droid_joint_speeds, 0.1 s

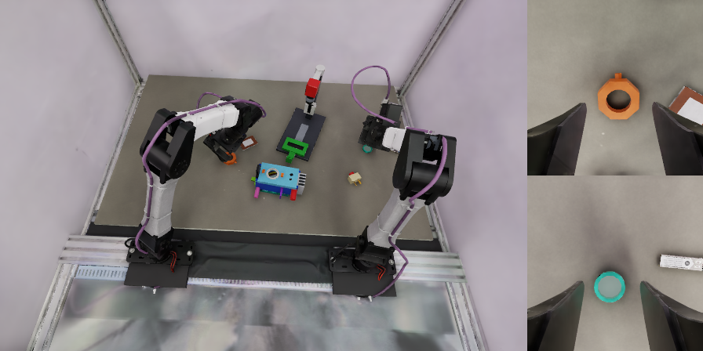R joints -10 105 59 -1 7 6, 434 -394 41, 64 -22 -74, -32 -95 1, 58. L joints -33 121 93 -65 -30 -97, 358 139 49, 23 45 -86, 89 -46 0, 70. Camera -192 -1 869, 49 1 -87, 4 -100 2

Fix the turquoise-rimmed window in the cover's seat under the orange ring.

[0.00, 0.05, -0.06, 0.12, 0.01, 0.00, 0.34, 0.00, 0.03, -0.08, 0.11, 0.00, 0.00, 0.20]
